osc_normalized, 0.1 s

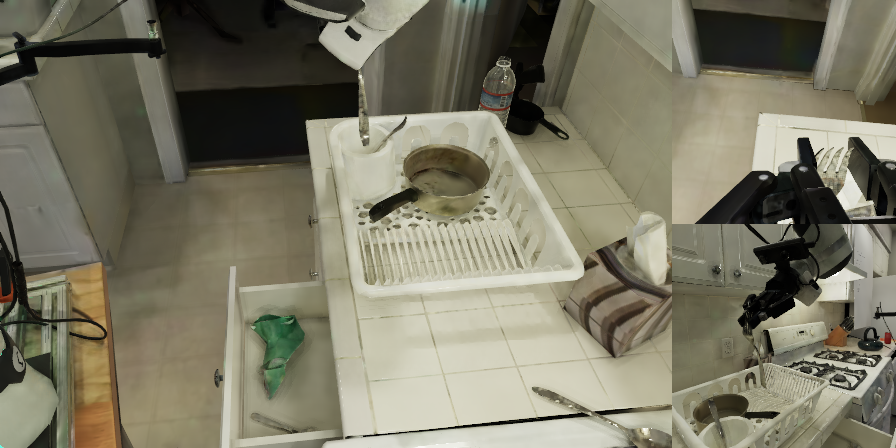R 610 268 349, 17 81 -57, 98 -16 7, 24. Camera 298 -494 706, 25 69 -68, 94 -34 0

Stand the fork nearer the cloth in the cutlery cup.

[0.035, 0.111, -0.010, 0.025, 0.006, -0.021, 1.00]
